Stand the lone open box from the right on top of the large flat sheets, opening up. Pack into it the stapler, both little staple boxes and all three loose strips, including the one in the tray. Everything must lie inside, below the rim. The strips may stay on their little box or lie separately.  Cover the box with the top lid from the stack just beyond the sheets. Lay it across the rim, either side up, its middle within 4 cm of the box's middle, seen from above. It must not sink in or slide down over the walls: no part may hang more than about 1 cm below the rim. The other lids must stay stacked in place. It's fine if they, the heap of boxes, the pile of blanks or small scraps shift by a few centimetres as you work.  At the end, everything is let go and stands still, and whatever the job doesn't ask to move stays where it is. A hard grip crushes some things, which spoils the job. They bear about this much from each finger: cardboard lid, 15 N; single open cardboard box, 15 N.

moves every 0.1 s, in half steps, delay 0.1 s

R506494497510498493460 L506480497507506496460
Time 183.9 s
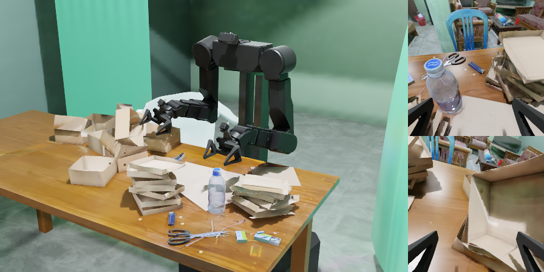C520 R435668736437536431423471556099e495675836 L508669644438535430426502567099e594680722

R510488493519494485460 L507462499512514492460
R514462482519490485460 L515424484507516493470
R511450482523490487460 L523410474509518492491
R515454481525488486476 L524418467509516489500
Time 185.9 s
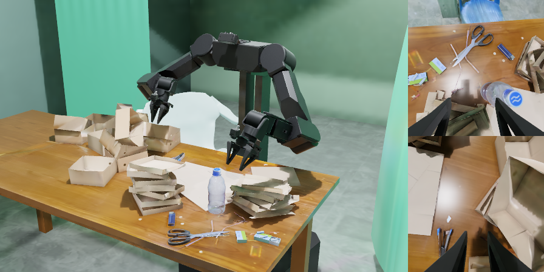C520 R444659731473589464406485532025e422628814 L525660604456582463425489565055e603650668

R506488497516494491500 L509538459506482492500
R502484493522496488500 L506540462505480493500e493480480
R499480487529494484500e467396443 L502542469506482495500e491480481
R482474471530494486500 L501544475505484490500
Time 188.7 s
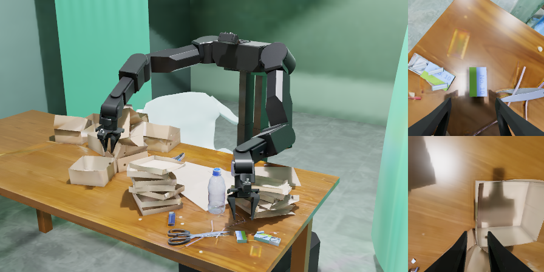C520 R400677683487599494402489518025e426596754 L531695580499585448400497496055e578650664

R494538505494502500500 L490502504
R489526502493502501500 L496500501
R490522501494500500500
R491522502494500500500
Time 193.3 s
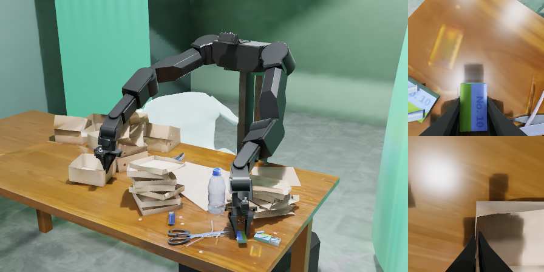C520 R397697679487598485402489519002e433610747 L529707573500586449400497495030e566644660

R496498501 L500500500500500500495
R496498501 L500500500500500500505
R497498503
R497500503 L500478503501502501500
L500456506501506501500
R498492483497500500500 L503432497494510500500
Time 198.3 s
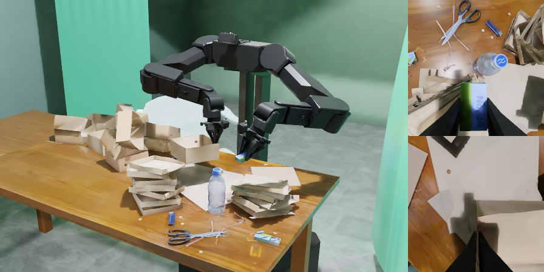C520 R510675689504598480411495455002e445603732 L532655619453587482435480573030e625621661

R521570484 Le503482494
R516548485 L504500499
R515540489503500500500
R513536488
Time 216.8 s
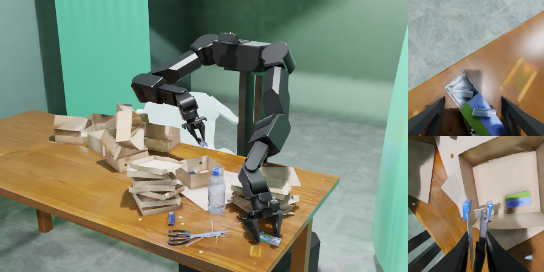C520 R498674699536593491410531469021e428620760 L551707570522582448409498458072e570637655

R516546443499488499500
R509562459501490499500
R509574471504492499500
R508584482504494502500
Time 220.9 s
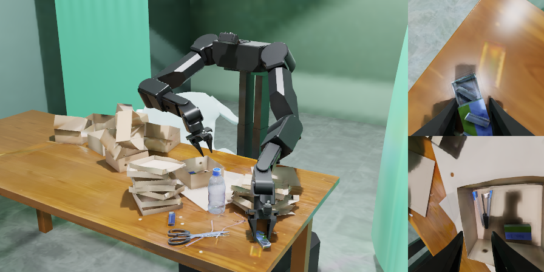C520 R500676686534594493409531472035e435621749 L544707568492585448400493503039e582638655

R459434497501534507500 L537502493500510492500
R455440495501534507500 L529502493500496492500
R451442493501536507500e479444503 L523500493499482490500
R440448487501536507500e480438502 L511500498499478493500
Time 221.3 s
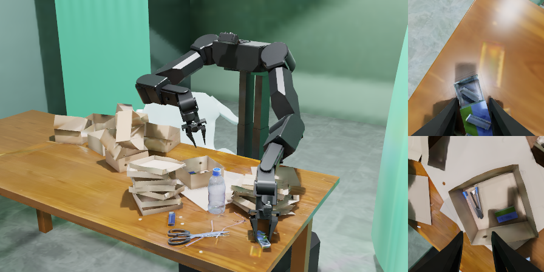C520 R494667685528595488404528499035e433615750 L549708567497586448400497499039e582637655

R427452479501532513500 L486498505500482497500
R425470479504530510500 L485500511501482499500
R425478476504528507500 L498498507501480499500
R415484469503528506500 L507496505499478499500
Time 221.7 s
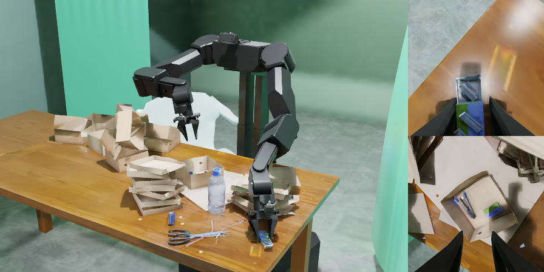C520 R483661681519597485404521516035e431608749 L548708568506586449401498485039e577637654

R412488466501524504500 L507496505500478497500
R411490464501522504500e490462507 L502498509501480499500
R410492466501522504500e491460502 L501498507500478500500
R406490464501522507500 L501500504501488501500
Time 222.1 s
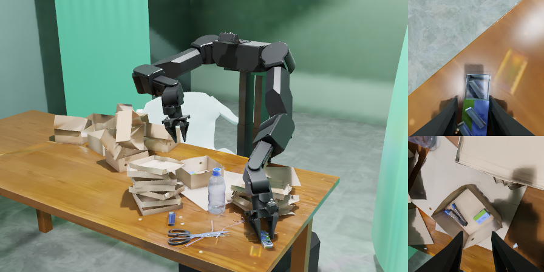C520 R471661674515598484406519527035e430605749 L549707569516585450405499469039e573636654

R411498467503522503500 L500502503
R415500469503520503500 L504502502
R415496466501520504500 L504500502
R421492463501518504500
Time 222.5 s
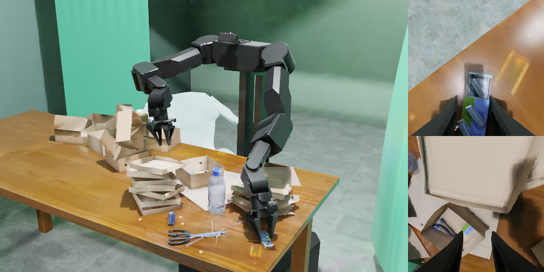C520 R456663669511598484409517539035e431602748 L549707570516586451405499468039e572636654

R430492464501516504500
R453490475501512504500 L504500499
R456490481501512504500e509474483 L504500499
R459490478500510503500e509474483 L504500499
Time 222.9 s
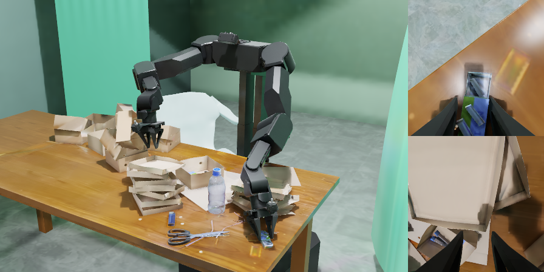C520 R447664664509598485412515546035e433600745 L549707570516586451405499468039e572636654

R454486476500510503500 L504498499
R463488483500508503500 L503498497
R469490487500508503500
R475488487499506501500
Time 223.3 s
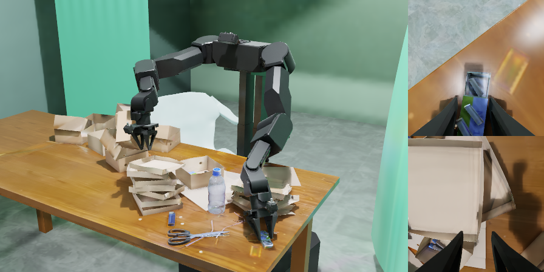C520 R441664661506599485414513550035e434598742 L549707570516586451405499468039e572636654

R478486488 L504502502
R476486489499506501500
R478484488499506501500
R481484488e509478486
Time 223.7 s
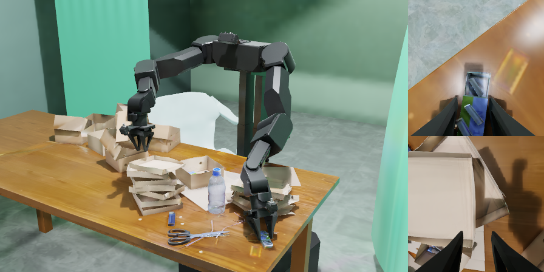C520 R438665659505599485415512552035e435598741 L549707570516586451405499468039e572636654

R484484488499504501500e508476488
R481484493
R490486495
R494486497
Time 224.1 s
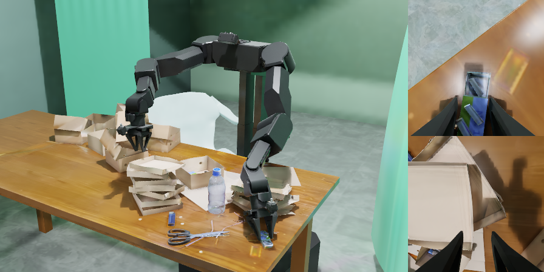C520 R437664658505599485416512553035e436596740 L549707570516586451405499468039e572636654

R496486496
R497488497
R497494500
hold
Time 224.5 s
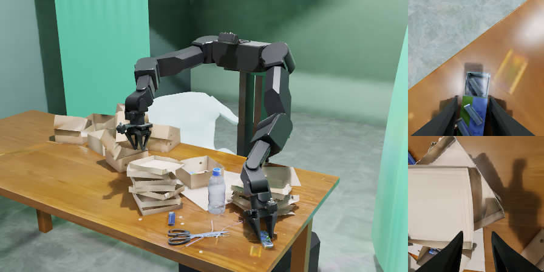C520 R436663658505599485416512553035e436595740 L549707570515586451405499468039e572636654

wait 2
L500502500500504500506
L501502501500508500506
L506500500499508499500
L510496496499508499500
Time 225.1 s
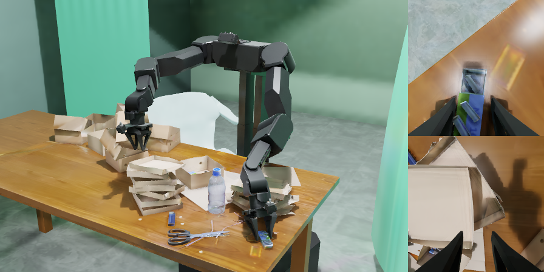C520 R436663658505599485416512553035e436595740 L548707570513586451404498471044e573637655

L504496496499510499500
L502494496497512497500
L504498499500508497500
L507498499
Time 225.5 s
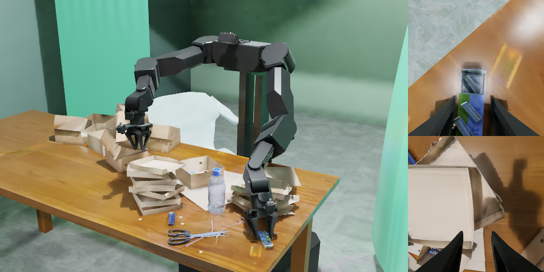C520 R436663658505599485416512553035e436595740 L548707571510586450403498477044e576638655

L507496496
L504496496
L507498496
L506498497
L506498497
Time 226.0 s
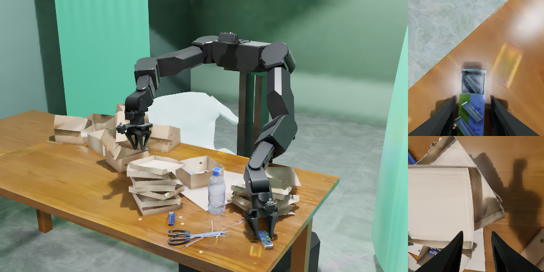C520 R436663658505599485416512553035e436595740 L548707570510586450403498477044e576638655

hold
hold
hold
hold
R502510496500500500489 L497498500500500500474
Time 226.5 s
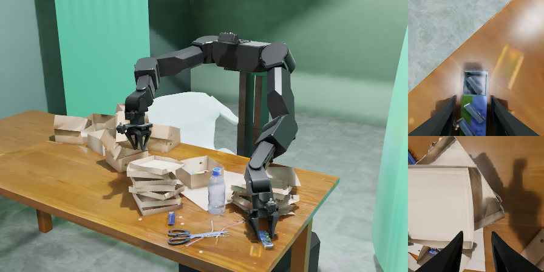C520 R436663658505599485416512553035e437595740 L548707570510586450403499477044e577638655

R506518492500500500489 L499498499500500500474
R508534490501500499493 L497498500499500501486
R515544489
R516544497
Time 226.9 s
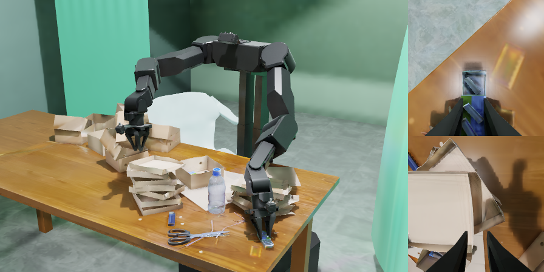C520 R436665656504598483416513552024e438596738 L548707570510586450403499478024e577638655

R511542501 L501494501
R504534499 L501488501500500500506
R507532499 L503484500
R510530499 L501486499
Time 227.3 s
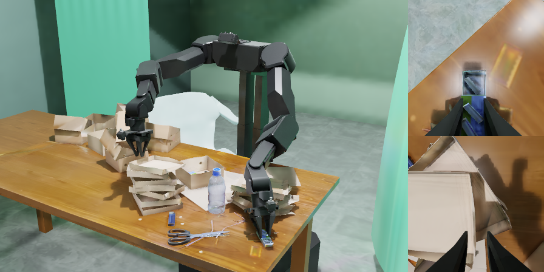C520 R437669655505599484416513553024e439599737 L548705570510586450403498477024e578638655

R508530500 L500488500
R508528500 L500488503
R508530500 L501484501
R510530502 L501484499
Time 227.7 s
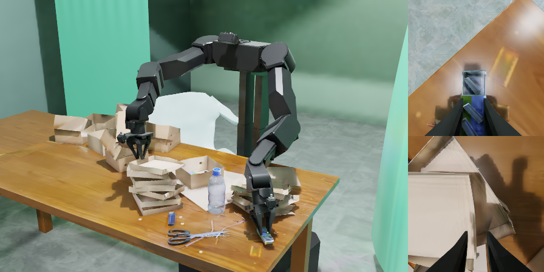C520 R437671655505599484416513553024e440600736 L548702570510586450403498477024e580638655

R510524502 L500492500
R508518503
R507514502
R508514500
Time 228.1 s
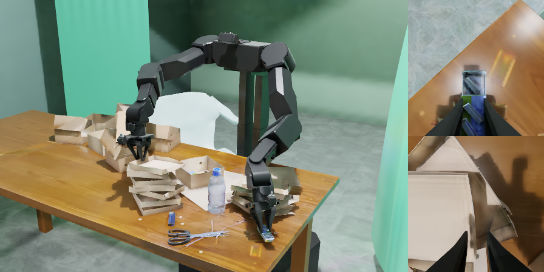C520 R437673655505599484416513553024e441601736 L548701570510586450403498477023e581638655

R508514500
R508514500
R507512502
R501508501
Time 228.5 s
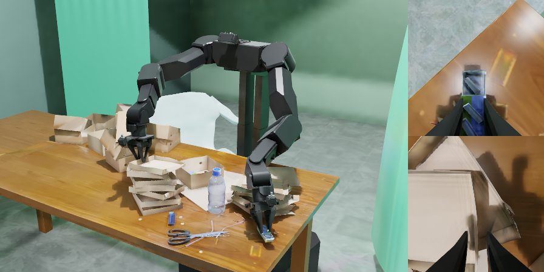C520 R438674655506599485416513553024e441602735 L548701570510586450403498478023e581638655

hold
hold
hold
hold
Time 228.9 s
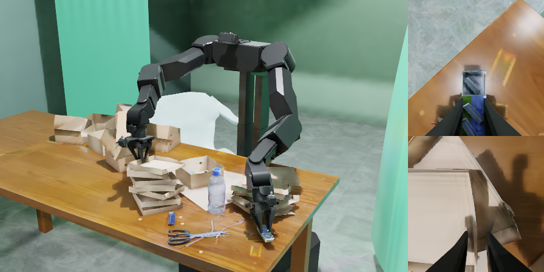C520 R438674655506599485416513553024e441602735 L548701570510586450403498478023e581638655

R503500500500500500482 L500476500500502500500
R503500500500500500482 L500454503500506500500
R503500500500500500491 L499428499497512500500
L497418497496514501500
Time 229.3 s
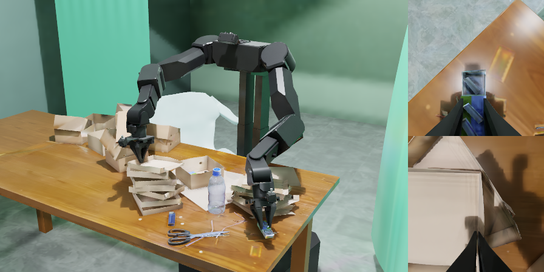C520 R438674655506599485416513553002e441602735 L549695572509587451402500480023e585636655

L492416500496516501500
L488420505496516501500
R500488500 L487424515496520501500
R500476500 L486426523497524500500
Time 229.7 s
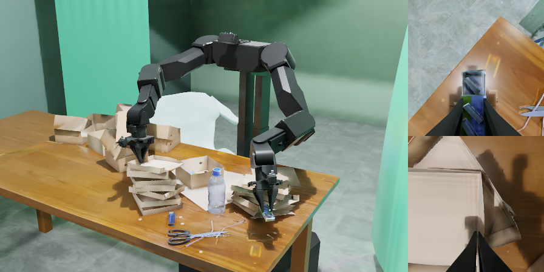C520 R438674655505599485416513553002e441602735 L548680573504586450400499491023e595632654

R497462497 L484432536496528498500
R496452496 L478436544496530501500
R490446495 L470450557497534500500e549494512
R490450495 L469458564499536501500e546496515
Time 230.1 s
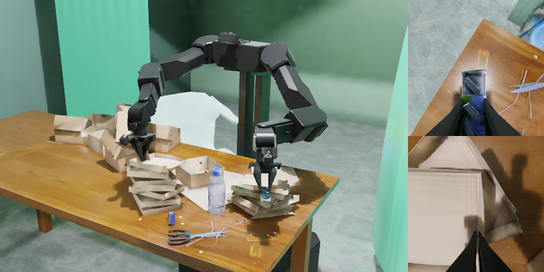C520 R439670655505599486416512553002e441600735 L546669581496586449401502510023e605628654

R487462501 L467468568498536504500
R483468502 L473464565498534504500
R481470503 L475462565497532503500
R483470502 L470466568498534504500
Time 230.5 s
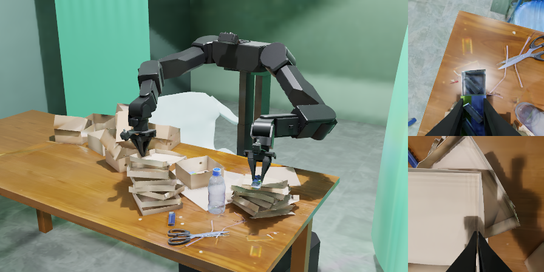C520 R440667655505599486415512552002e441598735 L542664594485585450406503533023e613627657

R484472501 L470470571500534503500
R484474501 L473470568500532503500
R484476501 L473470568500532503500
R484476501 L473474568500530503500
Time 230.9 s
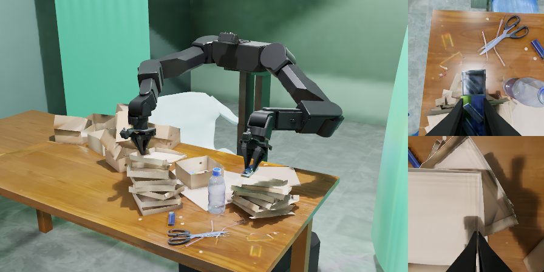C520 R440666655505599486415512552002e441597735 L536661608474586456416503555023e618625659

R484476501 L471478569500526503500
R484478501 L472480571500524503500
R483478502 L471486572500524503500e507488499
R483480502 L471490572500522503500e502490496
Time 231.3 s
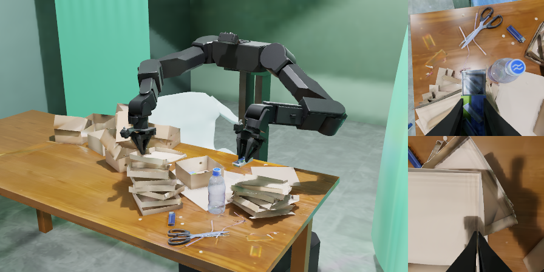C520 R440665655505599486415512552002e440596736 L531657621466585460426502568023e621623659

R483480502e494476505 L469496574500520500500
R487484501e497478503 L465494575500518500500
R487492501 L462498575500518503500
L456502580501518504500
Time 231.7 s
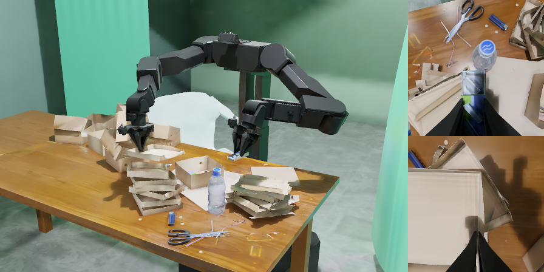C520 R438662654505599484416512553002e440594736 L528658634464586463434505575023e620623659

R503506503 L451504582503516506500
R501504501 L449508587504516504500e458520487
R501504501 L451510582504516504500e454518485
L451506577500516503500
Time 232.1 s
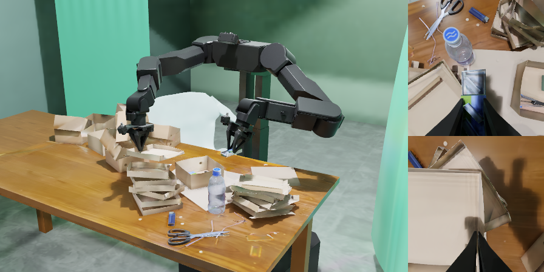C520 R438662655505599485416512553002e440594736 L523661648462586467440504580023e615627658

L445508574501512504500
L442518579504514504500
L443522571503512506500
L446528565503508506500e431526492
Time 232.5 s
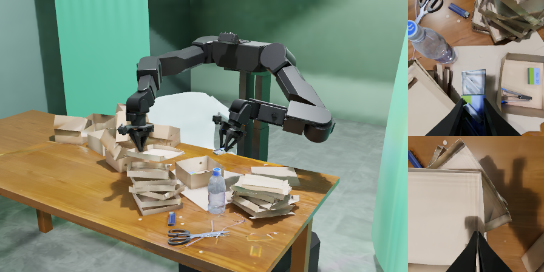C520 R438663655505599485416512553002e440594736 L515664660460586468445505583023e606632657

L445536561504506504500e425526492
L443536557501508501500
L439536552
L441544548
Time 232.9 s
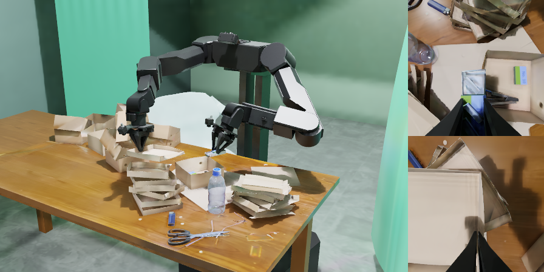C520 R438663655505599485416512553002e440594736 L507672670458585469447504584023e594638657

L441546545
L440548541e422528512
L443556538e430528515
Re503490497 L443558533
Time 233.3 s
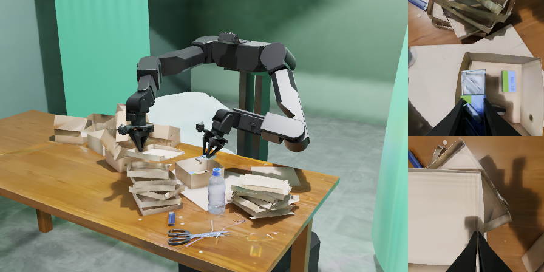C520 R438663655505599485416512553002e440593736 L498682678458586471447503585023e584645660

Re503490497 L453560513
R494494500 L468568510
R497488494 L491556508504498496500
R499492496 L490544504
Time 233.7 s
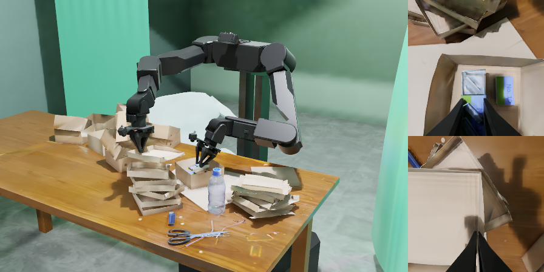C520 R438663655505599485416512553002e440593736 L494693679458586470447504585023e580650664

R501496499 L480534505
R504498499 L486538505
L486532505
L483516502
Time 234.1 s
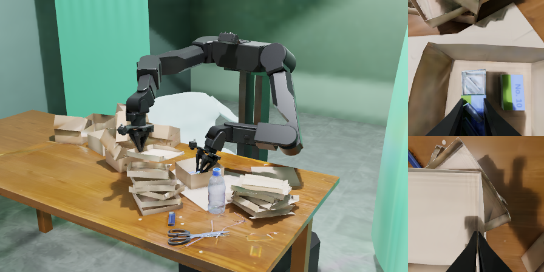C520 R438663655505599485416512553002e440592736 L493699679458585470448505585023e581653666

L484512503
L481512506
L484516506
L485516508
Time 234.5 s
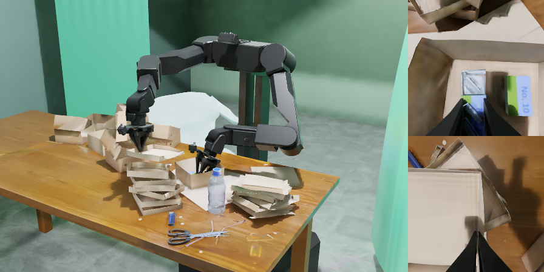C520 R438663655505599485416512553002e440592736 L493702679458585469448505585023e581654667

L484512506
L486512505
L484508506
L484504506
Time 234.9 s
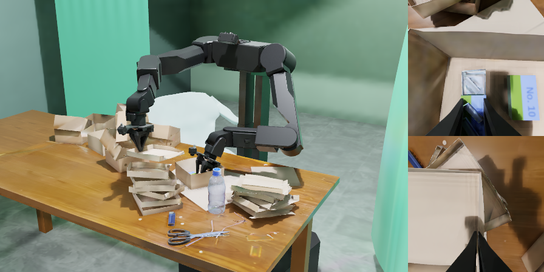C520 R438663655505599485416512553002e440592736 L493704679458585469448505585023e581655668

L484500506
L484500506
L484500506
L484500506
L490500507
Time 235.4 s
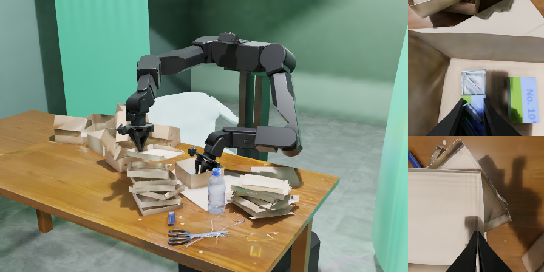C520 R438663655505599485416512553002e440592736 L492705679458586470447504585023e581655669

L494500503
hold
hold
hold
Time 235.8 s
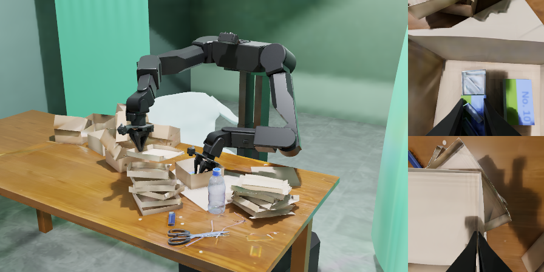C520 R438663655505599485416512553002e440592736 L491705679458586471447503585023e580656669

hold
L500500500500500500515
L500500500500500500515
L499498501500500500510
hold
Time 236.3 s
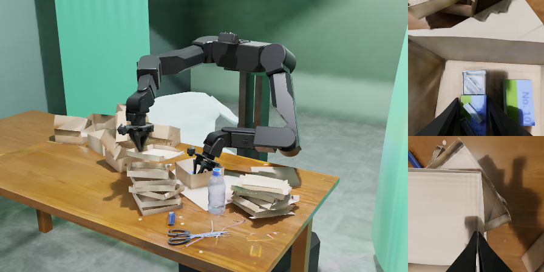C520 R438663655505599485416512553002e440592736 L491705679458586471447503585037e580656669

hold
hold
L503478500
L504456502
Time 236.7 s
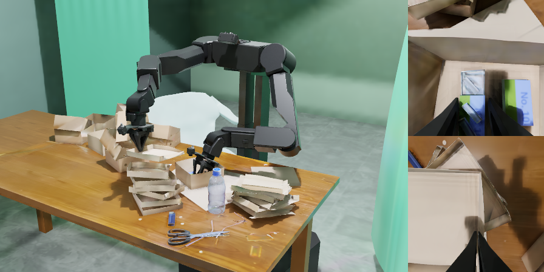C520 R438663655505599485416512553002e440592736 L492705680459587471446503584037e579655669

L501432501
L499418496496502504500
L504420496496502504500
L510426493496504501500
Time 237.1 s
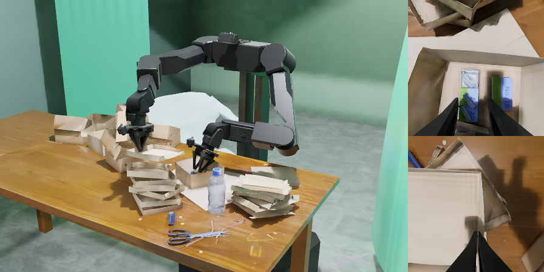C520 R438663655505599485416512553002e440592736 L491692682458586472446501584037e577652665

R515502513503498500500 L519430488496504501500
R530502530504494499500 L521430481494504503500
R546502545504490499500 L531438477494508500500
R545504553506490497500 L535442473494510500500
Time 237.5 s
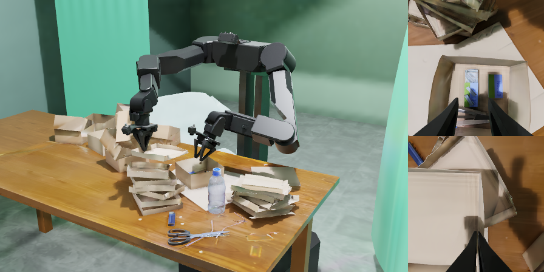C520 R443663659505599487415511552002e438592738 L493680681457586473449501586037e578645660

R552504555506488497500 L546450467497510500500
R554502554506488497500 L550456463499510499500e561436463
R555502555504488496500 L549456453497508500500e568432465
R551502554504490496500 L546456450493510501500
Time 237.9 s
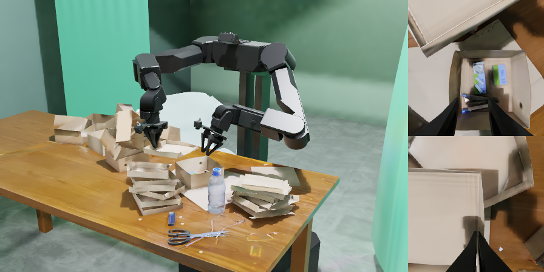C520 R453664669508599491412511547002e434592743 L501673677456587478457501590037e588637655

R551502554506490497500 L550466460497510500500
R554504554506490497500 L552468459497510500500
R555506555507488496500e486516518 L550470457497508500500
R551506556507490496500e486518518 L550472457497506497500
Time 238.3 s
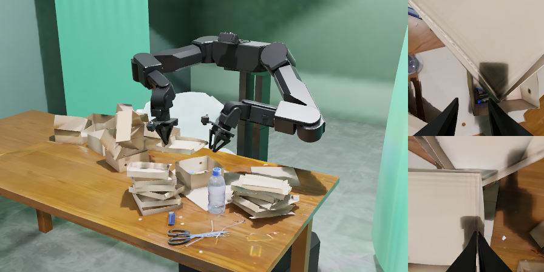C520 R463663679509600497410510542002e431592746 L508668671454587483466500594037e600627653

R551516554504492496500 L547474460497506497500
R555524555505490493500 L544472463497508500500
R550540549505490493500 L544474463497506500500
R539554543506494495500 L546476461496504498500
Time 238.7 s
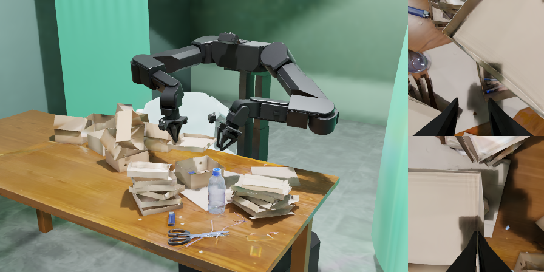C520 R472666687511599499407510536002e430596747 L515665667454588488473499596037e611619653

R523570531504498496500 L539480465496504498500
R512574522 L533482468496502498500
R503556516 L525486472
R497546508 L521488473496498498500
